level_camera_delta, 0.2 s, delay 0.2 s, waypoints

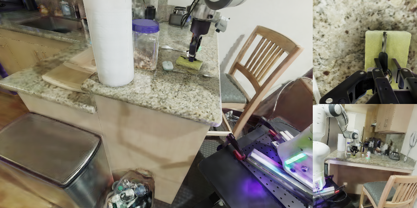R 192 296 672, 0 100 0, -41 0 -91, 21. Camera 329, 5 66 75, 100 -8 0

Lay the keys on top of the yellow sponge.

R501499498500500500513
